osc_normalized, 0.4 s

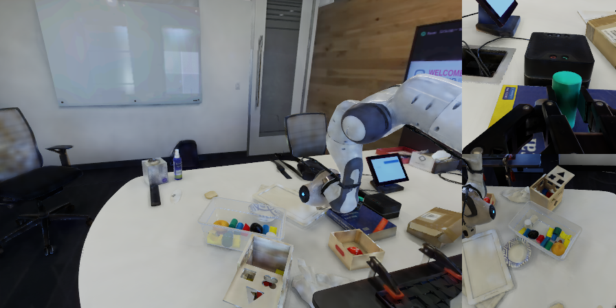R 592 -255 91, 9 -95 -29, -100 -10 1, 28. Camera -149 614 669, 89 -29 -34, -30 -95 2

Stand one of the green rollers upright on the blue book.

[0.000, 0.000, -0.002, 0.000, 0.000, 0.000, 0.99]
